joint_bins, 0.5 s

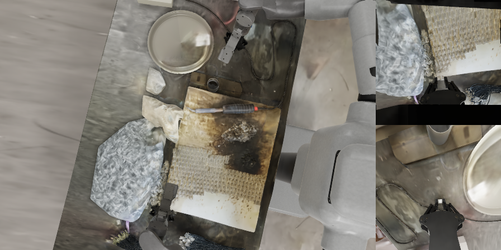R joints 21 68 -41 -86 -3 19 67, 362 -397 -15, 4 17 -98, 98 -22 0, 13. L joints -76 49 94 -77 -12 21 -68, 463 265 35, -1 -18 -98, -100 6 0, 22. Camera 432 45 1312, 2 -8 -100, -97 -25 0

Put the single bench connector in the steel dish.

140 140 119 118 139 133 130 23 128 128 128 128 128 128 128 56
